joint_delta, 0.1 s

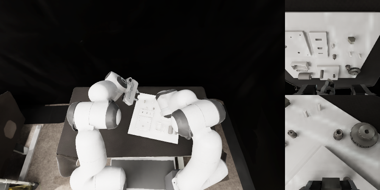R joints 20 22 -5 -138 87 175 -50, 488 -195 76, 31 14 -94, 43 -90 1, 20. L joints -1 26 -8 -113 -50 121 -5, 562 56 169, -17 -68 -71, 97 -24 0, 39. Camera -81 49 1200, 54 -2 -84, -3 -100 1

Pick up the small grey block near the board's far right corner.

R450479497502703406166480 L500500500500500500500501
